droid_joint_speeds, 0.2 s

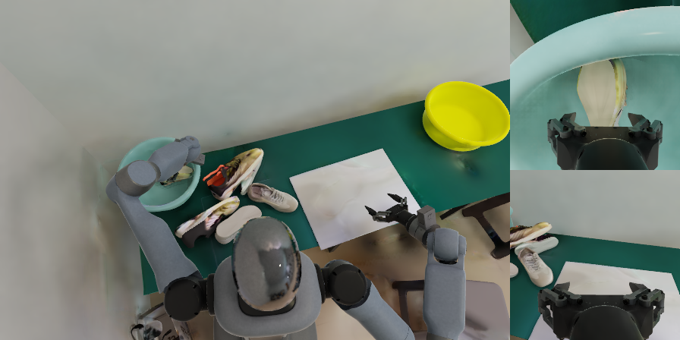R joints -129 52 108 122 50 -33 -51, 295 -455 269, 75 30 -59, 38 -93 0, 103. L joints 132 64 -63 -73 -23 35 54, 600 385 80, 16 49 -85, -98 14 -10, 92. Camera -89 23 1331, 46 -3 -89, -9 -100 -2

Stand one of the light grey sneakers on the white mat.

[0.00, 0.00, 0.00, 0.00, 0.00, 0.00, 0.00, 0.00, 0.00, 0.01, 0.00, 0.01, 0.00, 0.00, 0.01, 0.10]
